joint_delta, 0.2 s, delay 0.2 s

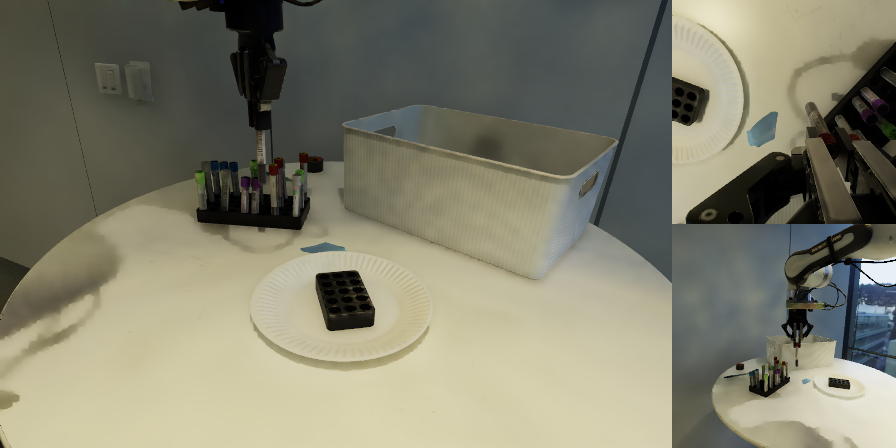R joints 4 -12 -4 -117 -3 104 36, 492 -12 197, -3 -2 -100, 58 82 -3, 16. Camera -57 -355 346, 83 34 -44, 39 -92 3

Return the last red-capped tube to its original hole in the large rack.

R530597536607519499561484
